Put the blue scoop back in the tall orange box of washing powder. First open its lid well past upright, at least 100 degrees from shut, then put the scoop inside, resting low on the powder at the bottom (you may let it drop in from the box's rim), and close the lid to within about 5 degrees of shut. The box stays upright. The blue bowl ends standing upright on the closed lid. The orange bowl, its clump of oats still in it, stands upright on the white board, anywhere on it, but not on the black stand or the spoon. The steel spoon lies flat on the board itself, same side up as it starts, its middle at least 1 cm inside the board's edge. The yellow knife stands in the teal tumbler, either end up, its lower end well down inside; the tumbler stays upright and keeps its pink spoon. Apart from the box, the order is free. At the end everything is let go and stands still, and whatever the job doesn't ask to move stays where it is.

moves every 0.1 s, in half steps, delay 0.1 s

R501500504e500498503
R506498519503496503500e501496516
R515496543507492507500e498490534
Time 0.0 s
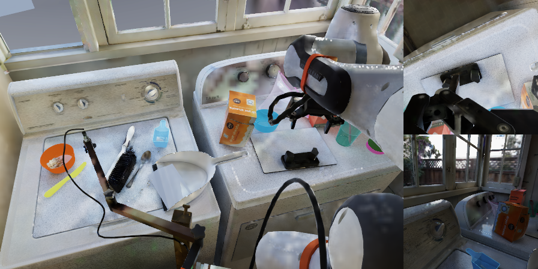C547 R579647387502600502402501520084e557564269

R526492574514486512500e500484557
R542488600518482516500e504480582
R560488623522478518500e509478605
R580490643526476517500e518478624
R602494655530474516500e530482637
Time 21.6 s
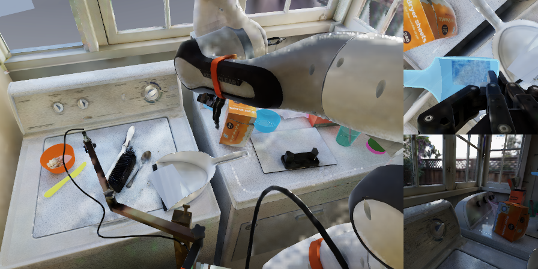C547 R510638405502598521454519414002e563561285

R499488487
R499490493
R500494497
hold
R501500504
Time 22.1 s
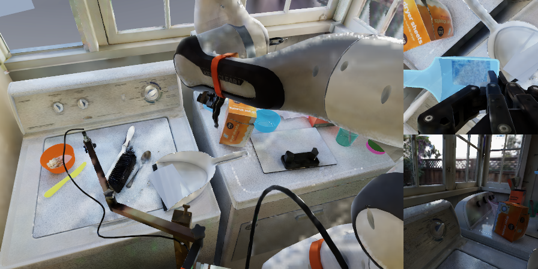C547 R510636403501598520454518413002e563561284

R501502504
R498502504
R497502503
R497502503
R497502503
R497502503
R497502503
R497502503
R497500503
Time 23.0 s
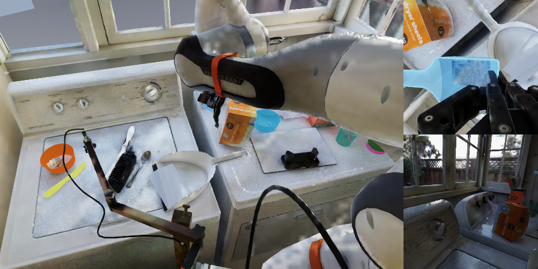C547 R510636404502598520454518413002e563561284

R497500503
R508496517501504501498e497498508
R532488557501514504498e487496530
R578478613502528509498e476494562
R637472676502546511498e469496603
R704474726505560514498e474502645
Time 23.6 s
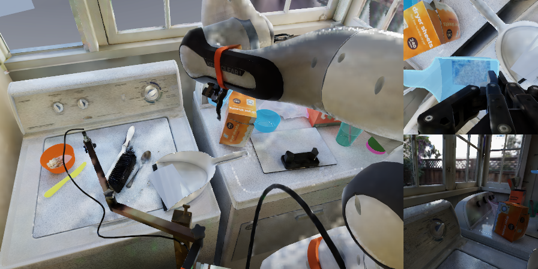C547 R516634411501598520447518417002e562561288

R662486680502546511498e482504624
R707494690505552512498e500514646
R762498692508560512498e522526658
R708496647508548509498e522524623
R774502643507556507498e543538634
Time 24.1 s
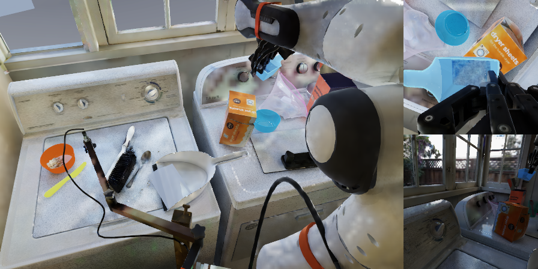C547 R557632444501597523421515441002e561562308

R681502596506538503498e532530595
R749506593508548506498e560542605
R810514578511556506498e587556608
R748512557508546506498e572546583
R751520540508544503498e581552578
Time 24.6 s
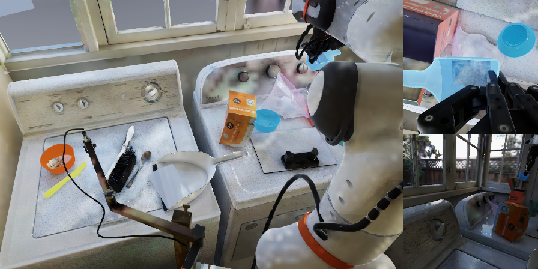C547 R612634459506597525405514472002e570568327

R709520529507536502498e572550565
R660512522508528500498e558542550
R599504521506520500498e538530533
R543498521506510500498
R506492522504506499498
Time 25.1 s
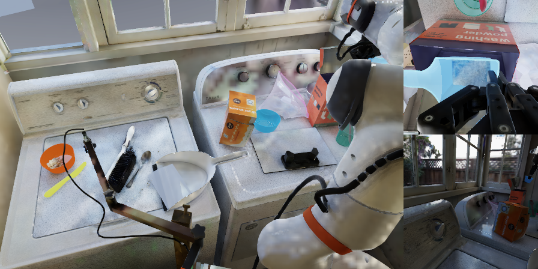C547 R642638460510596526402513488002e581575335

R493490517
R494490511
R500494508
R501496504
R503498503
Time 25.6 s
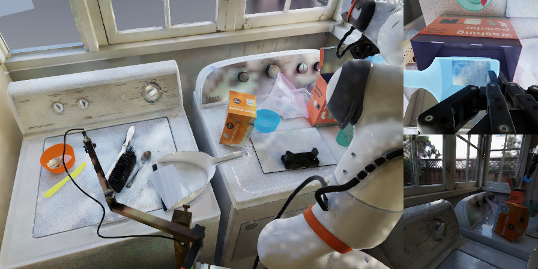C547 R641637462509596527401513489002e581576336

hold
R504500502
R504502502
R506502500
R504502499
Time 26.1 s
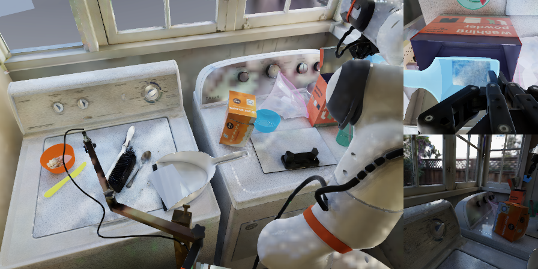C547 R641637462510596528401513490002e581576336

R506500497
R503500497
hold
hold
hold
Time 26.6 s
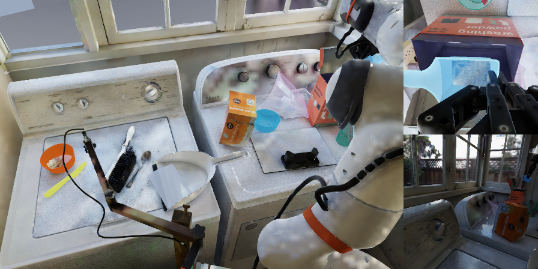C547 R641637462511596527401514490002e582576337

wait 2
R504516510
R503532521
R507556537
R509572551
R510570553
R510574553
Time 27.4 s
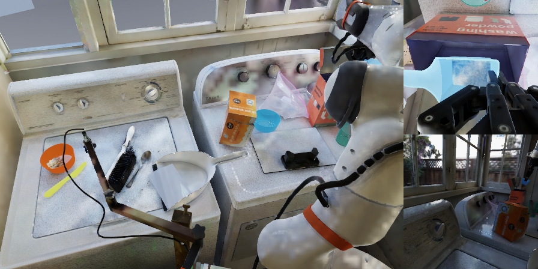C547 R642646467511596527402514490002e583579341

R512574552
R511574542
R508574533
R506572522
R503568516
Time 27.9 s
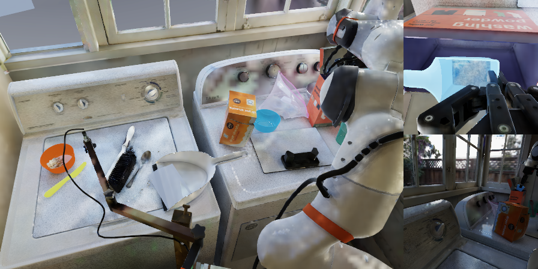C547 R643660474511596527402514490002e586586348

R502548509
R500544506
R500540503
R499538501
R499534499
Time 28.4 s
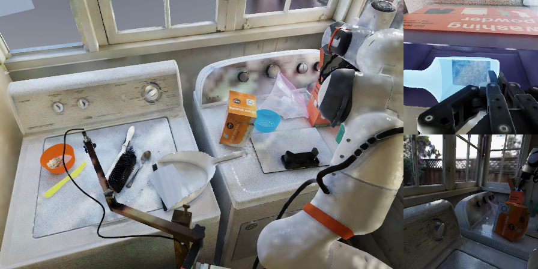C547 R643668476511596527402514489002e587590350

R499532496
R499528496
R497524494
R497524494
R497524494
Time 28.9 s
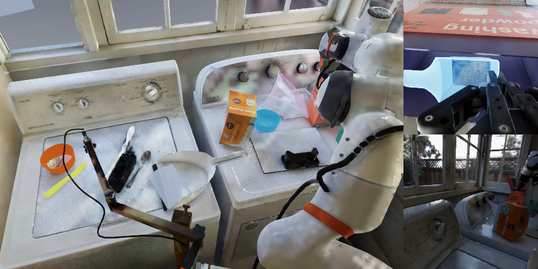C547 R643674477511596528402514489002e587592352

R499524493
R498518491499502501523
R498514491499502501523
R498508491499502501521
R498506491500502500511
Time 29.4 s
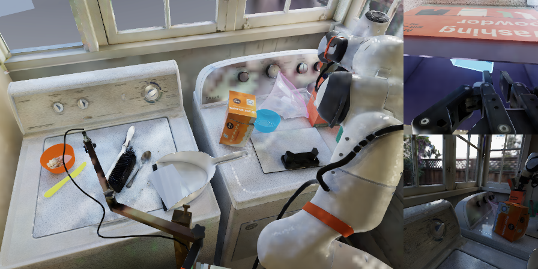C547 R643676478511596527402514490018e587593353

R499504490
R499504490
R499504490
R498502491
R498498491
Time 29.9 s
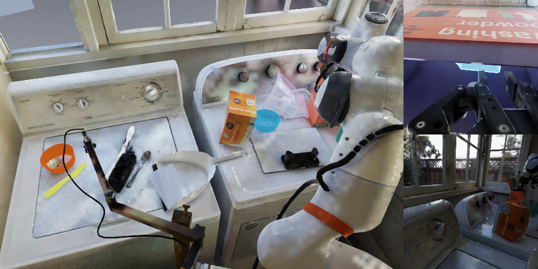C547 R643677477511596527401514490025e587593353

R497496494
R497494494
R499494496
R499496496
hold
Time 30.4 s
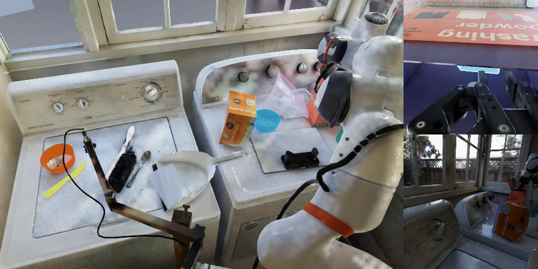C547 R643677477511596527401514491025e587592352

hold
hold
hold
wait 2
R501476499506500503500
R502452496510500505500
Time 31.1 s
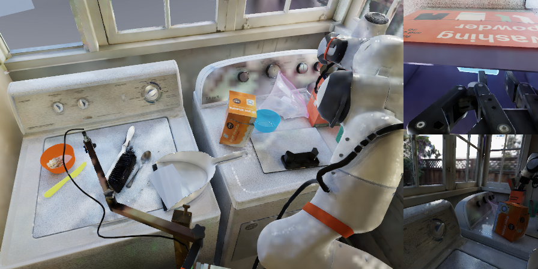C547 R643677476511596527401514491025e587590351

R502410490518498508500
R495376486524498511500
R486352491528496516475
R479340497532494517475
R470342514532494517478
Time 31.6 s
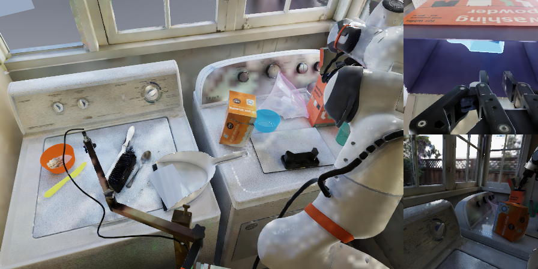C547 R645658476510592538401513494017e587585345

R465348529532494517488
R460374563530494516500
R461396597529492514500
R468440617522492512500
R477478626518494511500
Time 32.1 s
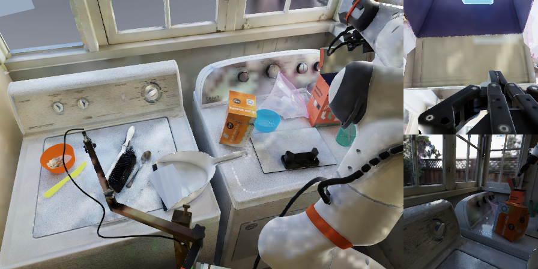C547 R639630484504583555400508495000e585581341

R483508631512496511500
R492518607509496510500
R496524603508496509500
R498526599508496506500
R500536581507498505500
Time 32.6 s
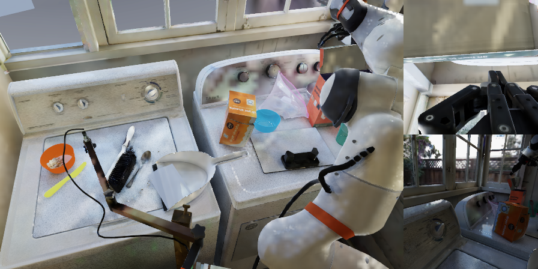C547 R636633500501580560400506494000e588592351

R501550564506498503500
R503562543
R508562530
R509544510
R509528492
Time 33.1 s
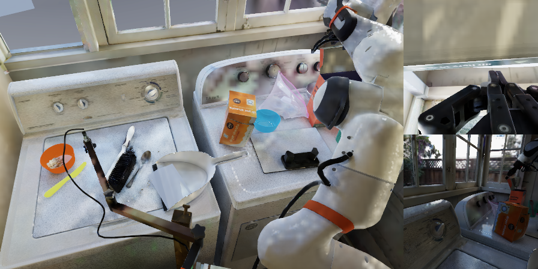C547 R636643506500579561400505494000e589599357

R507512475
R505500461
R502490442500494503500
R501488426498494504500
R499492412500494506500
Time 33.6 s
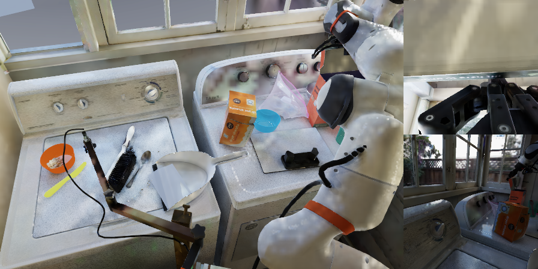C547 R639643502502579561400506496000e589594353

R498496405500494506500
R497508398501494504500
R494518395501494504500
R492534399493494504500
R491544403487496504500
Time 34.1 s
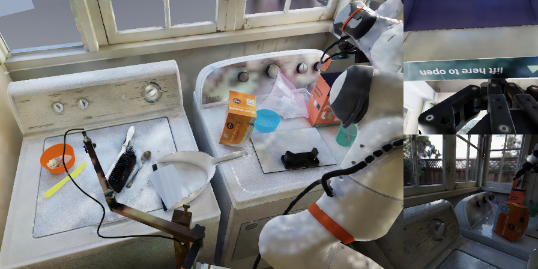C547 R642643488502579561400506495000e588584344

R489556419476496503500
R489562431470496503500
R491550451472496501500
R496546466472498501500
R497542476474498502500
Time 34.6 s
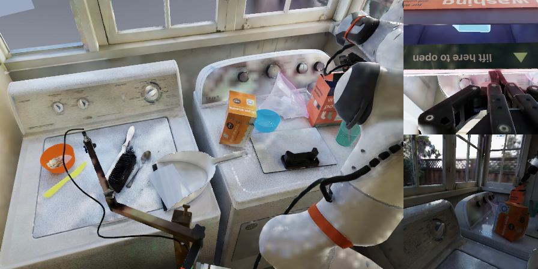C547 R641654474501588547400504493000e587580339

R499540484474498502500
R502532496480500502500
R505528506486500502500
R506524513489500502500
R508524515491498502500
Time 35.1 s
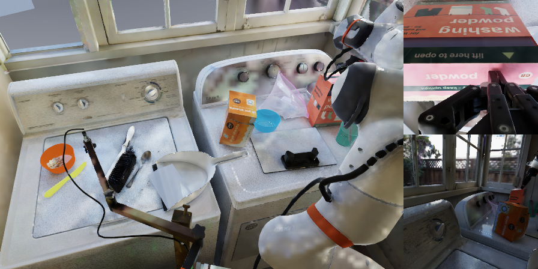C547 R640660469501593537400504493000e587580340

R506516516493498501500
R506516516
R506516516
R506514516
R505514517
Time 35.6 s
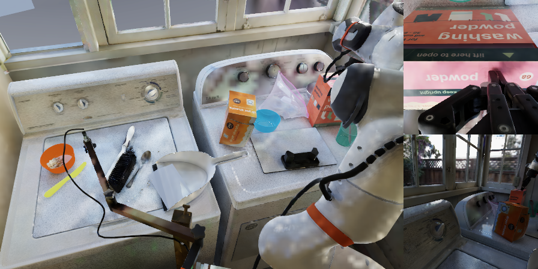C547 R640663469501594535400503492000e587582341

R505514517
R505512517
R505512517
R505512517
R505512517
R503512516
R504512513
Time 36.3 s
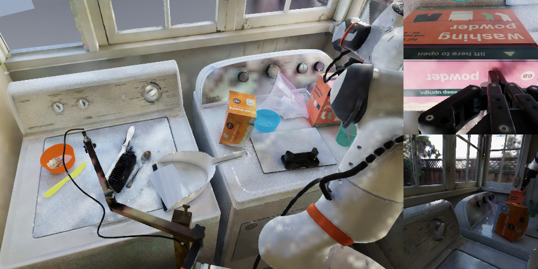C547 R641663470501594535400503492000e587582342

R502512509
R501512504
R500512500
R500512500
R499512499
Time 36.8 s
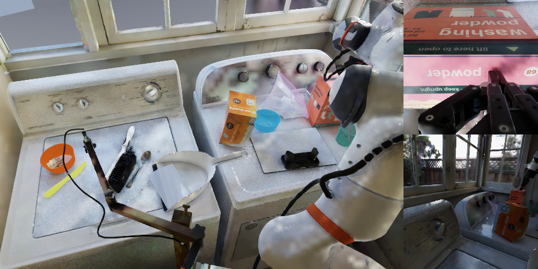C547 R641663471500594535400503492000e588584343

R499510499
R499510499
R499510499
R499510499
R499510496
R499510496
R499488496500504503500
R497466497498506504500
R468444483498510507536
R439422469498512507536
R416424455500512506533
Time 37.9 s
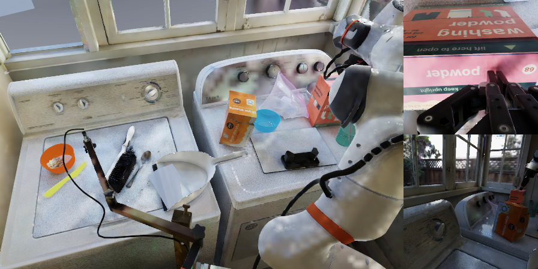C547 R639661472499594533400500496012e587583343

R401436441500512506524
R395454428500512506515
R421468431500510503506
R426488432501514504500
R425502435503520506500
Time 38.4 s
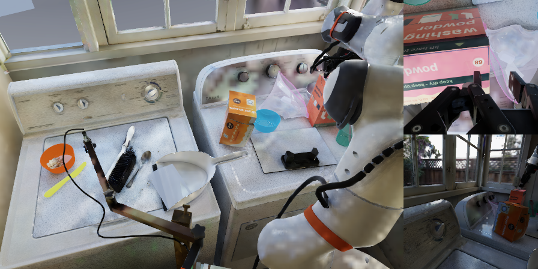C547 R624656467497595532400497502036e580576337

R415514436502524509500
R431506444503518506500
R432514448504518507500
R433524450504520507500
R428536450504524510500
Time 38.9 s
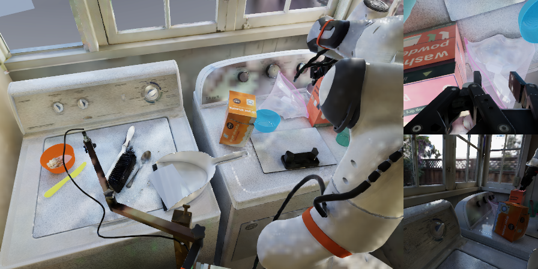C547 R613662462497595530401492514036e576572333

R440526457505520509500
R438528459505520509500
R438532459505522512500
R433540458505524512500
R444526462505518509500
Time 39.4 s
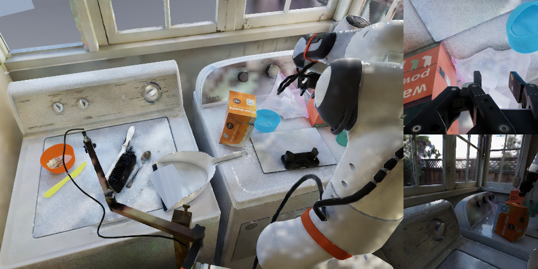C547 R603674458496596529404488526036e574572332

R445526463505518509500
R449522465507518510500
R451522466507518510500
R455518468505518509500
R460510471505514509500
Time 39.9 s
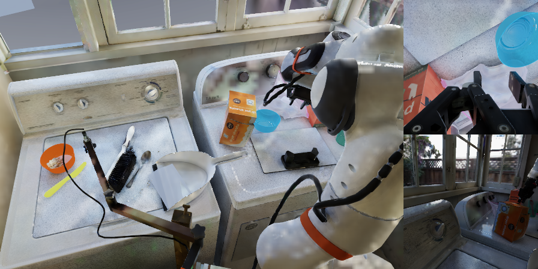C547 R596683455495596528408485535036e572571333

R466504474507512507500
R471500477507512507500
R476498479507510505500
R477498480507510505500
R475498482507508505500
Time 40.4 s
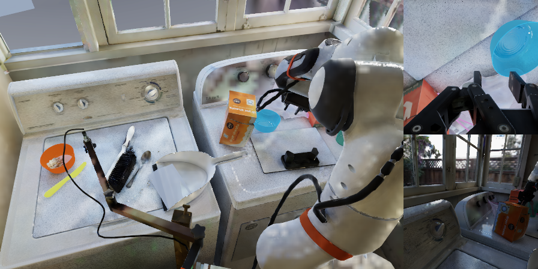C547 R592687453494596529410483540036e572572333

R477498483505508506500
R477496483505508506500
R482492486507506505500
R486488488506506503500
R489486488506504503500
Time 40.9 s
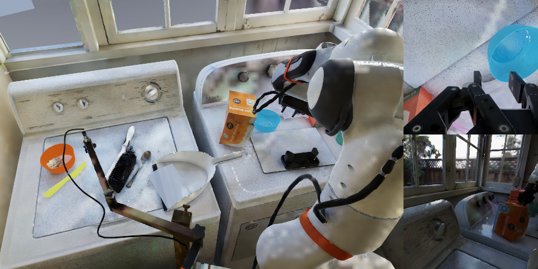C547 R590689453494596528411482542036e571572333

R489486488506504503500
R491484487506504503500
R491484487506504503500
R491484487506504503500
R494484487
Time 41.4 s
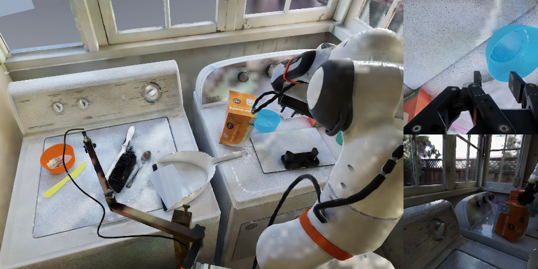C547 R589689453493595530412480543036e571571333

R496486487
R502490490
R503496494
R504500499
R503504503
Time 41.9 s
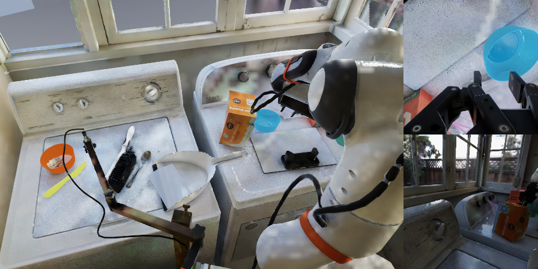C547 R588686451493595531413479544036e570570330

R501504504
R500504506
R500504506
R500504506
R501504504
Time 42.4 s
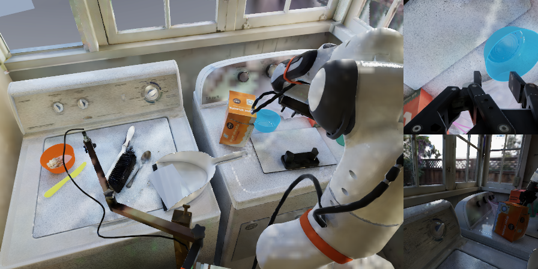C547 R588686451493595531412479543036e570570330

R501504504
R501504504
R501504504
R501502504
R501500504
R501498504
R501498504
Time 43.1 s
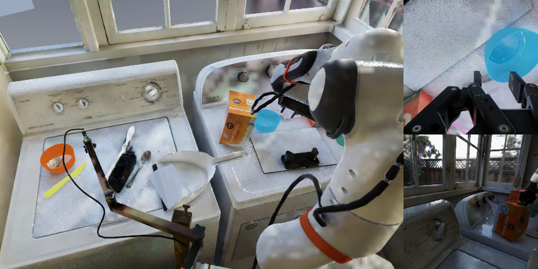C547 R588687451493595531412479543036e570570331

R501498504
R501498504
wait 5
R498520504
R497540511
R495566521
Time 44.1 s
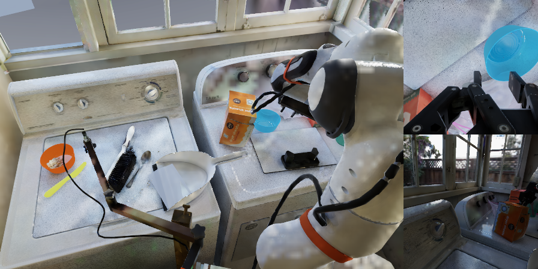C547 R589688451493595531412479543036e571571332

R494582529
R493574531
R493568531
R491556529
R493546528
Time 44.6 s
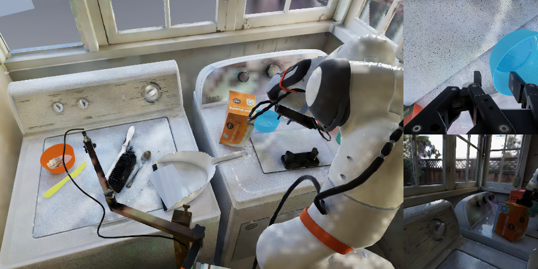C547 R588702455492595530413479544036e573576340

R493536522
R493528519
R493524517
R493520517
R494518514
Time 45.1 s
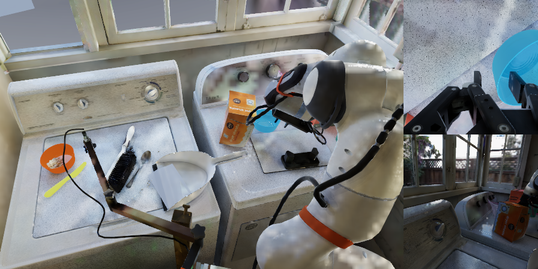C547 R588707457492595530413479544036e575580345

R495514512
R494514511
R494514511
R494510508502498496464
R495508507502498496464
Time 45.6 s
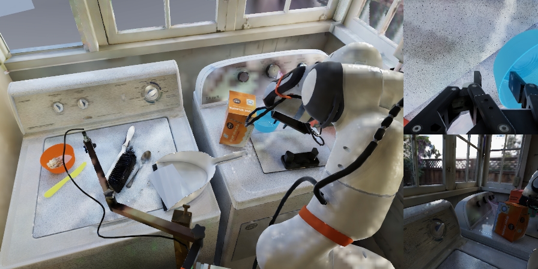C547 R587711458492595531413478544033e575582347

R495504507502498496467
R498500504502498496477
R498500504502498496486
hold
hold
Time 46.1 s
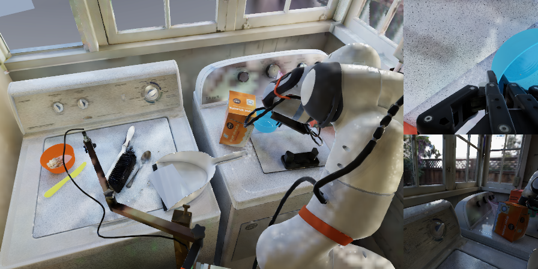C547 R587711459492595531412478543004e575582348

hold
hold
R503500497
R504500496
R503500497
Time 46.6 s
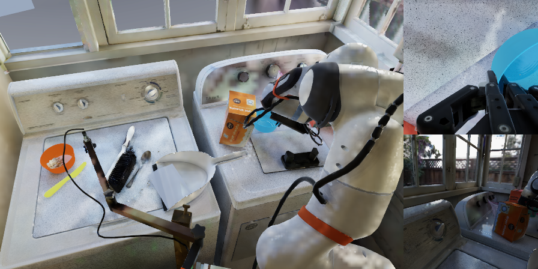C547 R587711460493595532412480542004e574582348

R502500496
R502500496
R502500496
R502476496
R503452497499504501496
R523414501
R541378504499506501496
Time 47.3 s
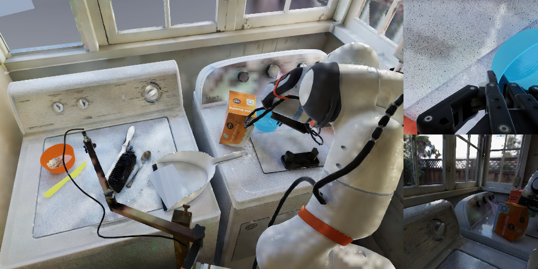C547 R588708460494595532412480543004e574581346

R558354507499506501496
R569344508497506503496
R572344508497506503496
R572350508498506504496
R570354509498504504496
